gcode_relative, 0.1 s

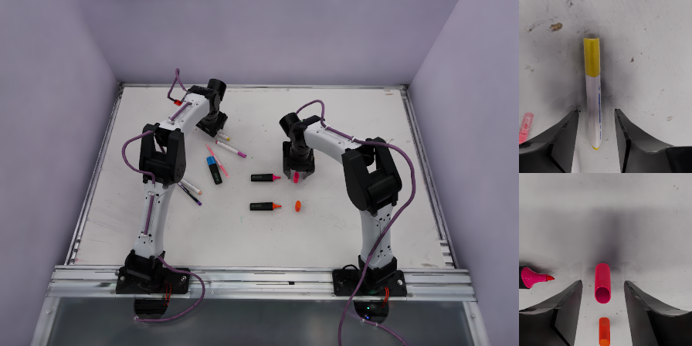R 339 -115 29, 15 0 -99, 0 -100 0, 45. L 520 166 22, 32 20 -93, 84 -51 19, 36. Camera -157 2 954, 48 1 -88, 1 -100 0

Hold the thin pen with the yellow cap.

T1 G91 G1 X0.0 Y0.0 Z0.0 A0.0 B0.0 C0.0 S46.1
T2 G91 G1 X0.0 Y0.0 Z0.0 A0.0 B0.0 C0.0 S0.0
